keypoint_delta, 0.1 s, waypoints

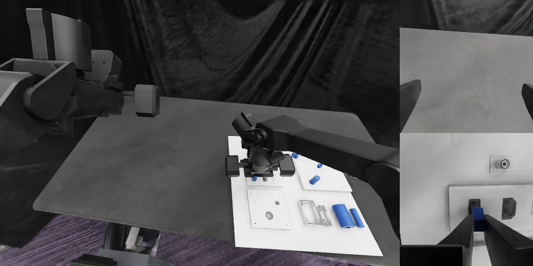R 177 506 250, 14 98 11, 99 -14 -6, 6. L -168 263 328, 10 62 78, 99 -2 -11, 86. Camera 553, 0 77 64, 100 0 0

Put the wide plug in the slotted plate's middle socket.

R500504504506499498494501499
